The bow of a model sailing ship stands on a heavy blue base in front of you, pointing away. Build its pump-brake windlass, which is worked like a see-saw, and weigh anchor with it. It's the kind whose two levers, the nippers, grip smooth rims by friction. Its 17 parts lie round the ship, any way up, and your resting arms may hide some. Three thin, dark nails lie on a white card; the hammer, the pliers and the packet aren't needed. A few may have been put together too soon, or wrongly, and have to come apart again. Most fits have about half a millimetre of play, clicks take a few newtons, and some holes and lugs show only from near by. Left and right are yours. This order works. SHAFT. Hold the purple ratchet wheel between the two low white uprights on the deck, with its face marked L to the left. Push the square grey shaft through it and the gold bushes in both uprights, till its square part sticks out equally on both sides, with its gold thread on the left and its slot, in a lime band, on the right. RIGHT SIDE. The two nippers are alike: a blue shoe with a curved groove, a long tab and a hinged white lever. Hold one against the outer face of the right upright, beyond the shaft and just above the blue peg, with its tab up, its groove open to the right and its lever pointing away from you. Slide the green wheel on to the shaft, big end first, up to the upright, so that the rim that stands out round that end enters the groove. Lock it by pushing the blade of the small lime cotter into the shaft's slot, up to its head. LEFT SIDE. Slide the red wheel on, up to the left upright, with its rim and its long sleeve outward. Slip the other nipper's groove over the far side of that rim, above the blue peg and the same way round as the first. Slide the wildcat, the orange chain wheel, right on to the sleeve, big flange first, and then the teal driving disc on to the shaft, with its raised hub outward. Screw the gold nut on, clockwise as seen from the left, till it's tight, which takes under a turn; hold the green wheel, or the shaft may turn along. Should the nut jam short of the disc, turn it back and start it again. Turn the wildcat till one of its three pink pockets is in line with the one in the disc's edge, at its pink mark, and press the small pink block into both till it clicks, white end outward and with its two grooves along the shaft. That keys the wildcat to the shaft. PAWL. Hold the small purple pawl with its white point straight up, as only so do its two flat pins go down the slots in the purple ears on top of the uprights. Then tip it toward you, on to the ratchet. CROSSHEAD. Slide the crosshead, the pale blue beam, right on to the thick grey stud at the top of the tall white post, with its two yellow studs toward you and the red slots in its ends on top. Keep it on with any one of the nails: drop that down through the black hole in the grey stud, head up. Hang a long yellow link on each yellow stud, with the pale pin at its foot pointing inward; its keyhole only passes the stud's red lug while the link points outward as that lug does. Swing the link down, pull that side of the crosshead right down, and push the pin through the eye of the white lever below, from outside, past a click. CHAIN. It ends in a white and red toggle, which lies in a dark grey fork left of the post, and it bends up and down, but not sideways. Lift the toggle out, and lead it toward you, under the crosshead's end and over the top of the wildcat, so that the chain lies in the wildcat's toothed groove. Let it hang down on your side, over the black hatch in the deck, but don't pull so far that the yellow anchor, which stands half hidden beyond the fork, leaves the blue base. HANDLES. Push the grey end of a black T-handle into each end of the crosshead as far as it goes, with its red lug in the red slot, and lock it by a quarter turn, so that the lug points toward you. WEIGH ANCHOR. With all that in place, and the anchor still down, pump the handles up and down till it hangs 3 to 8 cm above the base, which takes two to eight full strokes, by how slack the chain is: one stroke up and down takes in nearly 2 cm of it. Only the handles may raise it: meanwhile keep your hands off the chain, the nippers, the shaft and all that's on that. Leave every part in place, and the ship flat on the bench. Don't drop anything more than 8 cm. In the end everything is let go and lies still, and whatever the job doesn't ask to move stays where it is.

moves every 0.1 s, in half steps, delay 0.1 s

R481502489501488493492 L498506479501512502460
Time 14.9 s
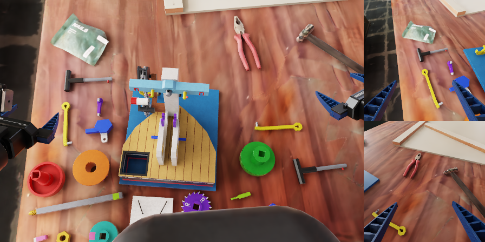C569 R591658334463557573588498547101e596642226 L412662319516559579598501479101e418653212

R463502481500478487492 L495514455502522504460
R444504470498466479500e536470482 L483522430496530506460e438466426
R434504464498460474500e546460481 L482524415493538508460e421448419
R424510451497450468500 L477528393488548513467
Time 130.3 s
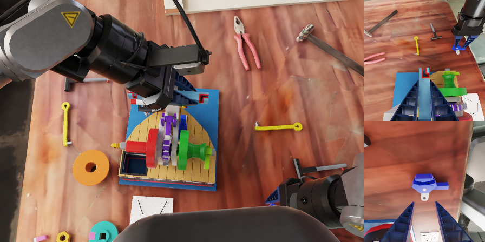C569 R548683261473596500492498400038e621593229 L506634313570571493490500400018e412584272

L501500511
L502500508
L502500508
L500500509
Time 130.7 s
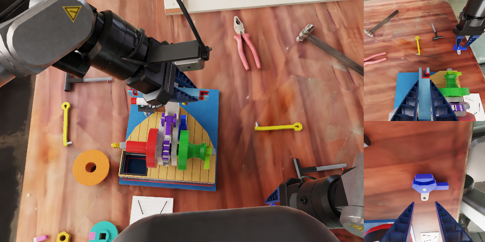C569 R548683261473596500492498400038e621593229 L506634315570571493490500400018e413584273

L501500511
L501500506
L501500506
L501500511
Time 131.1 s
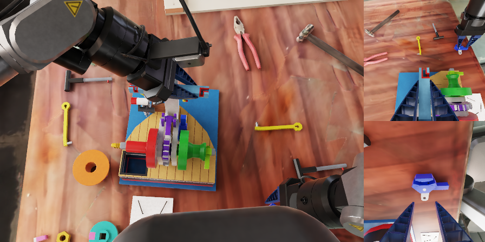C569 R548683261473596500492498400038e621593229 L506634316570571493490500400018e414584273

L502500513
L501500506
hold
hold
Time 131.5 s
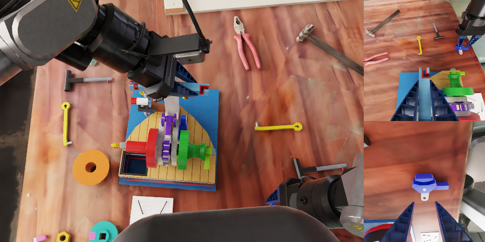C569 R548683261473596500492498400038e621593229 L506634318570571493490500400018e416585274

hold
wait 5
L502500504500500500514
L502500504500500500513
L500500500500500500509
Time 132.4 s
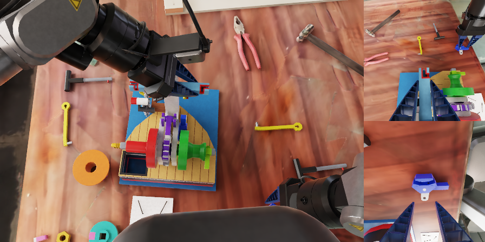C569 R548683261473596500492498400038e621593229 L506634318570571493490500400025e416585274

L499500498
L498500501
hold
L489482501
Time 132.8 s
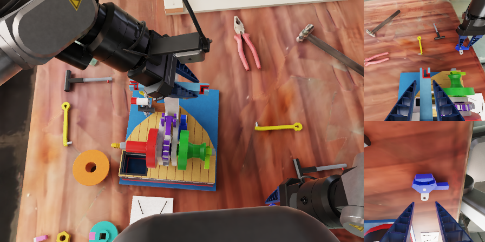C569 R548683261473596500492498400038e621593229 L506634318570571493490500400030e416584274

L478462500
L462444492
L451440478
L450470447506512508484
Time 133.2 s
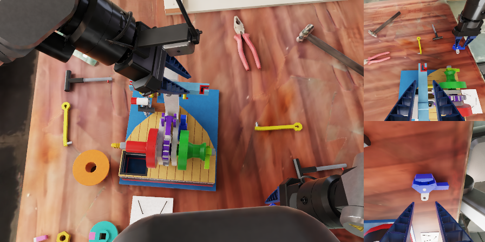C569 R548683261473596500492498400038e621593229 L500626316570571493490500401030e412581272

L453502421511526517484
L460544404515540526492
L465570401519548529500
L467586396518550531500
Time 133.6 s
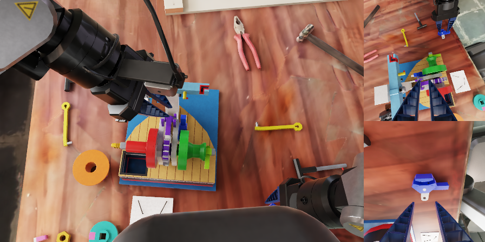C569 R548683261473596500492498400038e621593229 L492629300558581486468507405015e405577267

L466588398516548532500
L467592405517548529500
L465596410519548529500
L467602422518546527500
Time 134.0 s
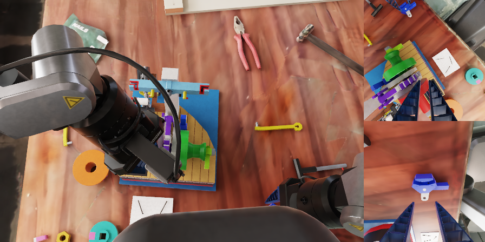C569 R548683261473596500492498400038e621593229 L485648280532593483436508424015e405578267

L468606433517544525500
L469600444516540523500
L472592449514536520500
L473580464513530516500
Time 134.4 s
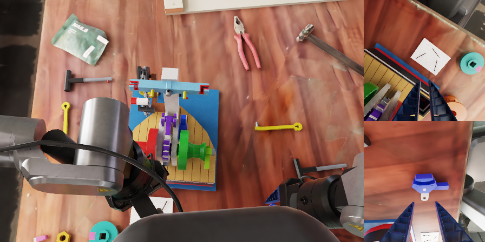C569 R548683261473596500492498400038e621593229 L478668269511599490415504448015e409582271

L473574473510524515500
L478562482510518511500
L478554484511516508500
L486530489505508504500e512506505
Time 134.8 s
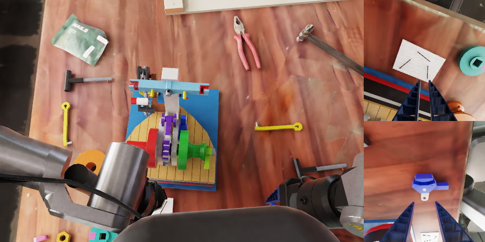C569 R548683261473596500492498400038e621593229 L474682265501600499407501463015e414589274

L493510490e508494503
hold
hold
hold
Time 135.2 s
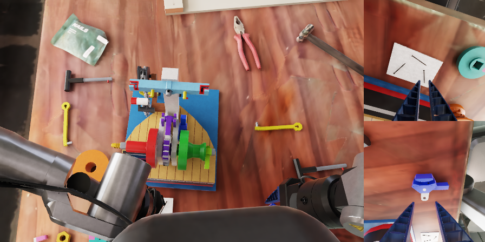C569 R548683261473596500492498400038e621593229 L473685264500600500406500466015e415589274

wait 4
L501510502
L502518504501498502500
L503520501
L502520499500498500500
L501518497
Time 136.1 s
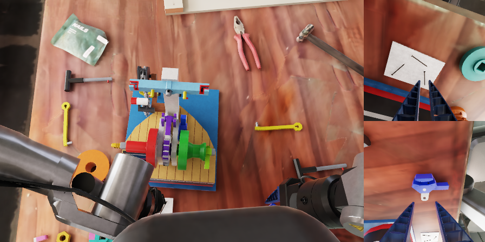C569 R548683261473596500492498400038e621593229 L473688264499600500407500464015e417591275

L500514496e508500503
L501512497e508498503
L499512503
L500508500
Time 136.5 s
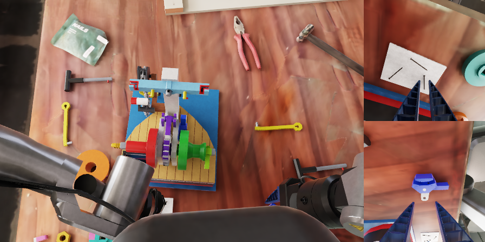C569 R548683261473596500492498400038e621593229 L473691264500600500407500463015e417592275

L501506497
L502506499
L502508499
L501508497
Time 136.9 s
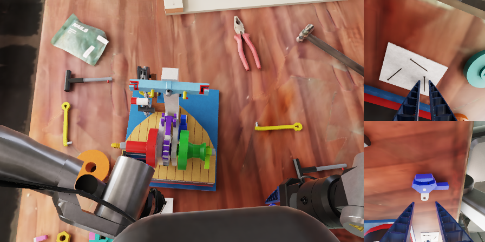C569 R548683261473596500492498400038e621593229 L473692264500600500407500463015e418593275

L501506497
L501506497
L502504499
hold
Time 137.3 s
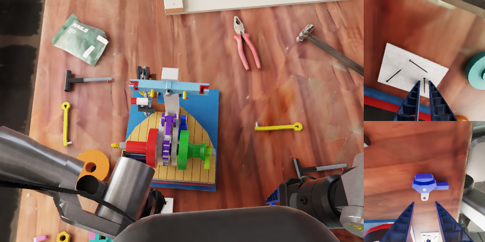C569 R548683261473596500492498400038e621593229 L473693264500600500407500464015e418593275

L501504497500500500486
L501504497500500500486
L498504496
L500498500
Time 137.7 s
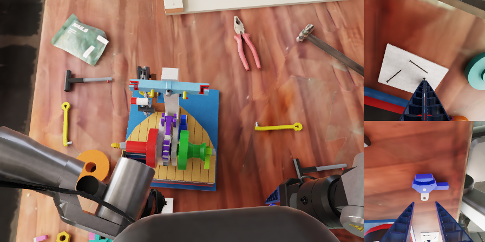C569 R548683261473596500492498400038e621593229 L473693264500600500407500463001e418593275

hold
hold
hold
hold
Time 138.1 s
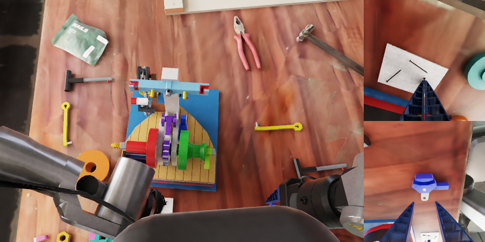C569 R548683261473596500492498400038e621593229 L473693264500600500407500463001e418593275

hold
hold
L500500500500502500514
L500500500500502500510
L500500500500500500506
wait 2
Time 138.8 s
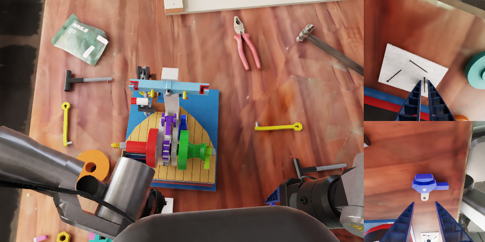C569 R548683261473596500492498400038e621593229 L473693264500600500407500464011e418593275

hold
L499504498
L499506498
L499506498
hold
L500504500499500498489
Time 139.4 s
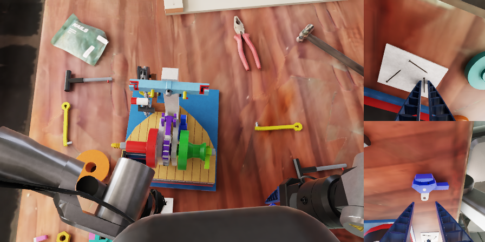C569 R548683261473596500492498400038e621593229 L473693264500600501407500464011e418593275

L500504500499500498489
L499504498
hold
hold
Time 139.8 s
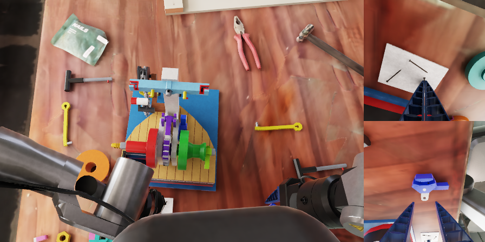C569 R548683261473596500492498400038e621593229 L473693264500600501407500464001e417593275

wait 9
L499480498
L500456500
L505428509497496495500
L506416512494490488500
L514404529486474471500
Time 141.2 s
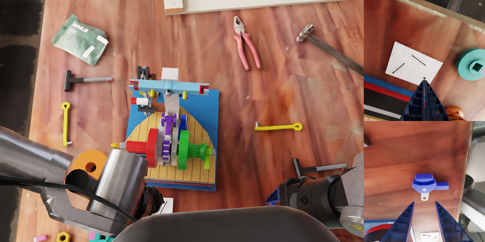C569 R548683261473596500492498400038e621593229 L473681264504600496408502460001e411585271

L518398540479462459500
L514396558482452451500
L511400562482448446500
L508402563482448446500e426504412
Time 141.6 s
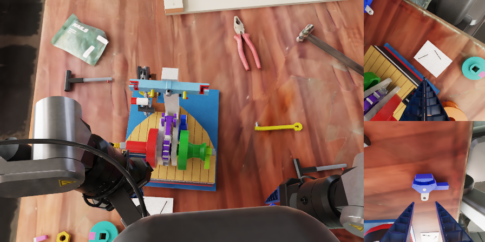C569 R548683261473596500492498400038e621593229 L477659273540591487429522433001e394578256

L506404564482448446500e441510420
L513410565481450445500
L519414569483450444500
L526422572482452442500
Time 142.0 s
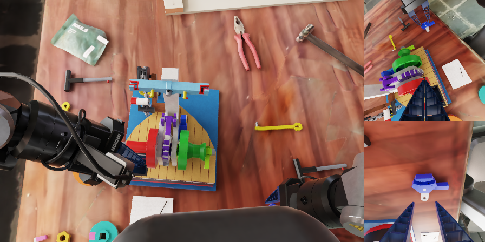C569 R548683261473596500492498400038e621593229 L480642284572569495464532412001e384579244

L528430573480454443500
L529436575478456444500
L530438572481460445500
L525448568481462449500
